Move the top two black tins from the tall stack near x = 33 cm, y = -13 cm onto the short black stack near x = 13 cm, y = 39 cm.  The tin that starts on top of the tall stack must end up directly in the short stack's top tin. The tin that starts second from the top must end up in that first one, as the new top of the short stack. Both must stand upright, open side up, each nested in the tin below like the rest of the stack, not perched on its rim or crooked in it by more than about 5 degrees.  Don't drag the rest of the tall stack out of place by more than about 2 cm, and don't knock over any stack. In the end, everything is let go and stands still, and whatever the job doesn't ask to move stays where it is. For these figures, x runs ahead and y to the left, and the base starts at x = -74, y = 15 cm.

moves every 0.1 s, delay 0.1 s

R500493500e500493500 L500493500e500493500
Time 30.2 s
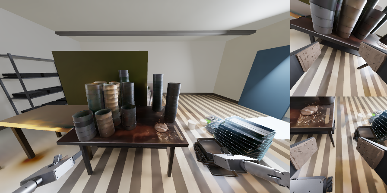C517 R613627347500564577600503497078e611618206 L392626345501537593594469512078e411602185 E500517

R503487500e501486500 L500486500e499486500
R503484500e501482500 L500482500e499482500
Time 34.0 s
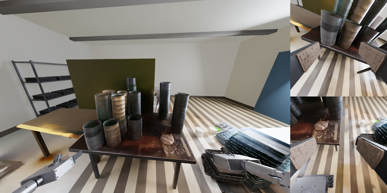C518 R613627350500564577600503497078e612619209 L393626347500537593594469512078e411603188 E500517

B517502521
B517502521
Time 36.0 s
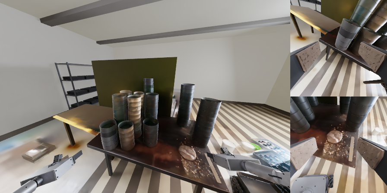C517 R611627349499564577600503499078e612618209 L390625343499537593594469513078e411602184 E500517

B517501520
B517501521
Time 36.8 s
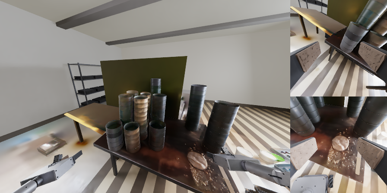C517 R612628350499564577600503499078e612619209 L391626345499537593594469513078e412603186 E500517

B517501520
B517501520
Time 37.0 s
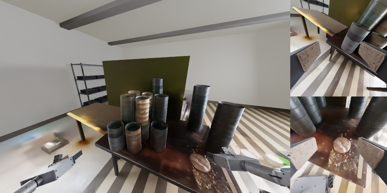C518 R612627348500564577600503498078e612619207 L392625344500537593594469513078e411603184 E500517

B517501520
B517502521
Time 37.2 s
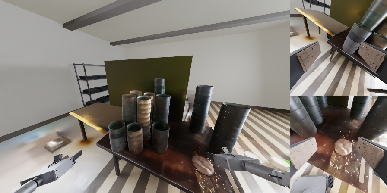C518 R612627348500564577600503498078e612619207 L392625344500537593594469513078e411603184 E500517

B516502521
B516501521
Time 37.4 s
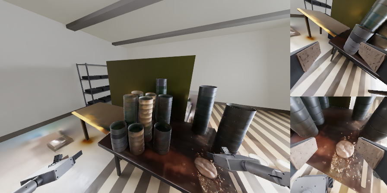C519 R609630347499564577600503499078e610621206 L389628341499537593594469513078e409605182 E500517

B516501521
B517501521
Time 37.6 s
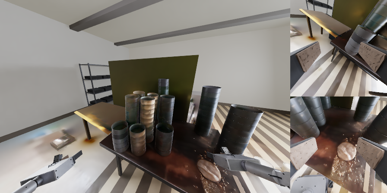C517 R610626348500564577600503498078e610618207 L389625344500537593594469513078e409602184 E500517

B517501521
B517501520
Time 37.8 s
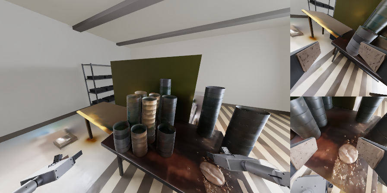C518 R609623348500564577600503498078e609615208 L389622344500537593594469513078e408599185 E500517

B517501521
B516501521
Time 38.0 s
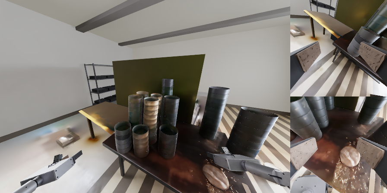C518 R609623348500564577600503498078e609615207 L389622344500537593594469513078e408599185 E500517

B516501521
B512501515
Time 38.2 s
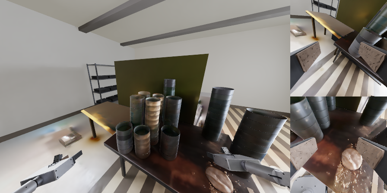C517 R610627347499564577600503499078e610619206 L389626342499537593594469513078e409603183 E500517

B508500509
hold
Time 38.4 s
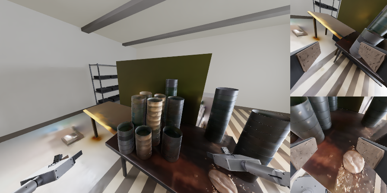C517 R613625349500564577600503498078e612616208 L392623346500537593594469512078e411600187 E500517

hold
hold
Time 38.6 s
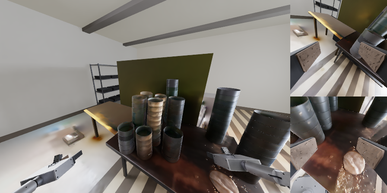C517 R613625349500564577600503497078e612616208 L393623346501537593594469512078e411600187 E500517

hold
hold
E300574
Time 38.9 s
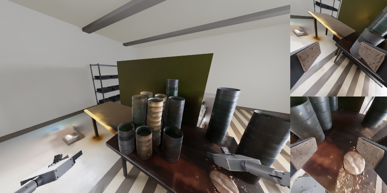C517 R613625349500564577600503497078e612616208 L393623346501537593594469512078e411600187 E498519

E300574
E346528
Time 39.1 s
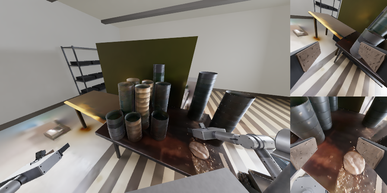C527 R594625360488564576599503514078e616617222 L377623322485537592591469527078e421601168 E484528

E416503
E478501
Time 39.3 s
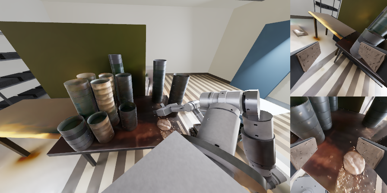C533 R524625387457564563584503555078e602616270 L344623259448537577571469563078e449600138 E463532

hold
hold
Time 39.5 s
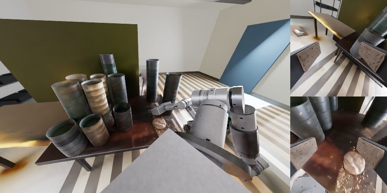C533 R512625388452564560579503561078e599616279 L342623248442537572566469569078e457600135 E460532

R502491503499502500500
R505483506498503500500
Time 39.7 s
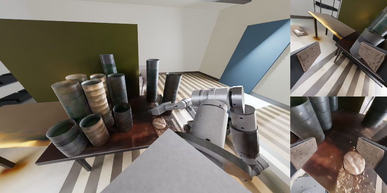C533 R512625389453565559580503560078e599617280 L342623248442537572566469569078e457600135 E460532

R509470510497505499495
R513460513496507499495
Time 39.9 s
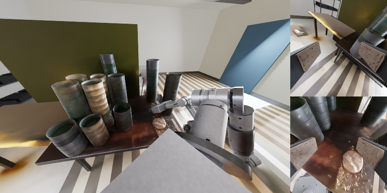C533 R514621390455567559582504558076e597620286 L342623248442537572566469569078e457600135 E460532

R514450517496508499494
R515445519495509499495
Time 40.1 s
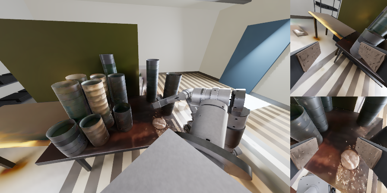C533 R518612393459570559585505552072e592625304 L342623248442537572566469569078e457600135 E460532

R515441520495508499494
R516440520496508499495
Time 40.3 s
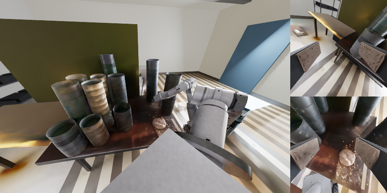C533 R521601397464573558588506546069e584625330 L342623248442537572566469569078e457600135 E460532

R516440520496509499494
R517441519495509499495
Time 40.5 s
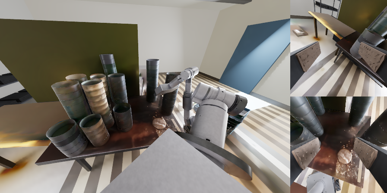C533 R525589401469576557591507540065e576617355 L342623248442537572566469569078e457600135 E460532

R518443522496510498493e490431574
R509467513498506499494e502459537
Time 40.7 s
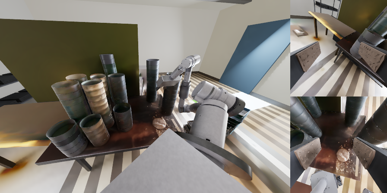C533 R529577405474579556594508533061e571605373 L342623248442537572566469569078e457600135 E460532

R502490504
hold
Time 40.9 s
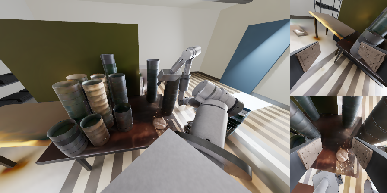C533 R530572407476579556595508530057e571597380 L342623248442537572566469569078e457600135 E460532

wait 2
R501491505
R502482510501501500500
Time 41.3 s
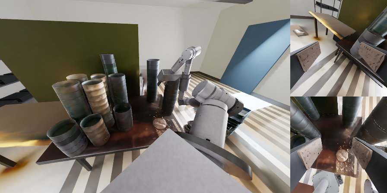C533 R531571408476579556595508529057e571597381 L342623248442537572566469569078e457600135 E460532

R503470518502502499500
R504461525502503498500e517457523
